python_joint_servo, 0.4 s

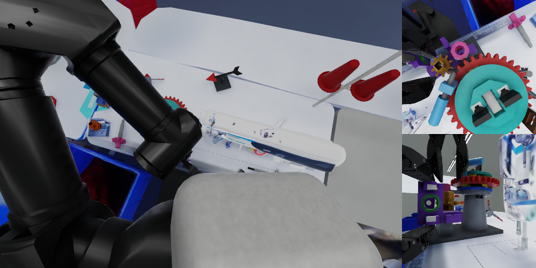R joints 20 -26 49 -100 -83 5 27, 182 133 94, 48 88 1, 2 0 -100, 77. L joints -122 24 -130 -149 -96 -62 -6, 219 163 156, 8 10 -99, 88 -48 2, 36. Camera 149 58 863, 20 5 -98, 24 -97 0
right.servo_j([0.355, -0.450, 0.854, -1.754, -1.446, 0.089, 0.469])
right.gripper.move(0.077)
left.servo_j([-2.124, 0.424, -2.268, -2.604, -1.668, -1.081, -0.107])
left.gripper.move(0.036)

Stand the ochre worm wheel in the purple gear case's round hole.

right.gripper.move(0.063)
left.servo_j([-2.097, 0.574, -2.213, -2.609, -1.635, -1.061, -0.087])
left.gripper.move(0.037)
